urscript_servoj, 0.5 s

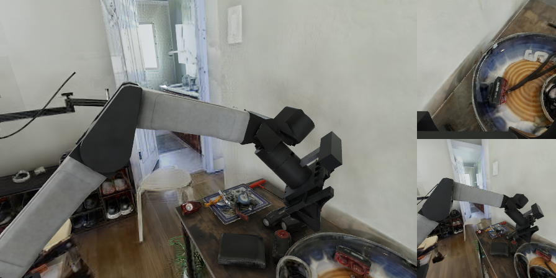R joints -5 137 119 -34 29 41, 580 -106 107, 50 -52 -69, -80 -59 -13, 54. Camera 218 -370 438, 40 86 -33, 90 -44 -6
servoj([-0.0861, 2.3971, 2.0829, -0.5907, 0.5019, 0.7236])
rq_move(70)

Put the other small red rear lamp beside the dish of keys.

servoj([-0.1061, 2.5204, 2.2553, -0.7013, 0.5944, 0.8329])
